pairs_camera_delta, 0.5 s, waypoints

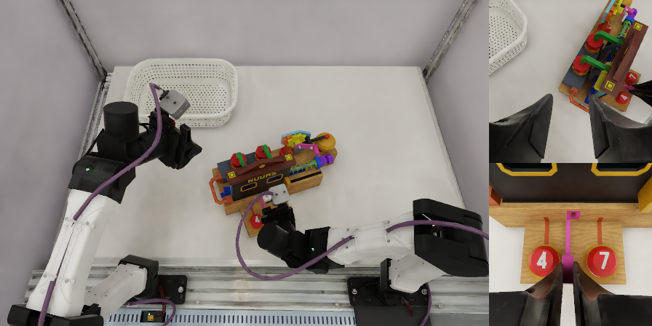R 66 144 951, -30 -48 83, 94 -29 17, 12. L -118 -46 797, 64 -34 69, 73 55 -41, 41. Camera 958, -1 -50 -86

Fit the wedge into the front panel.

R: position x=+1 y=-9 z=+11 rotation rx=-0.1 ry=+0.7 rz=-0.2 grip=-12 | L: position x=+0 y=+0 z=+0 rotation rx=+0.1 ry=+0.0 rz=+0.0 grip=+1
